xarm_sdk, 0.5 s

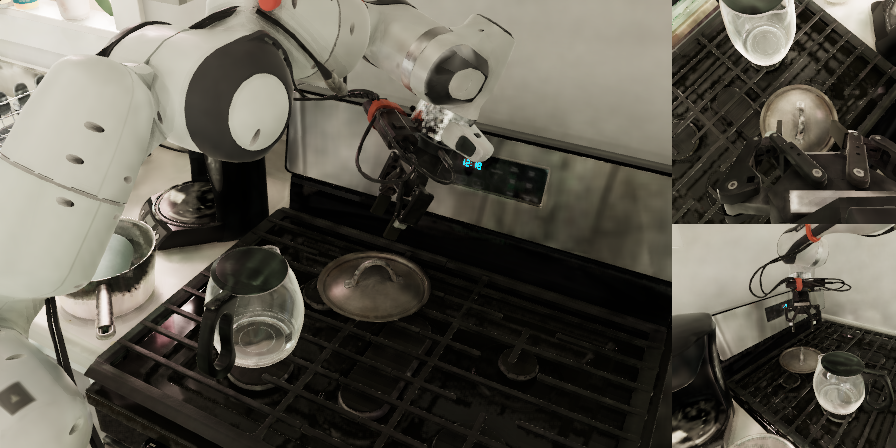R 628 -95 170, -31 32 -90, 74 67 -1, 70. Camera -208 -478 778, 72 41 -55, 49 -87 0
arm.set_servo_cartesian([627.8, -95.1, 169.8, -179.4, -26.5, 132.1])
arm.set_gripper_position(678)

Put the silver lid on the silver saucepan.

arm.set_servo_cartesian([647.5, -110.6, 152.7, -179.7, -28.1, 129.2])
arm.set_gripper_position(680)
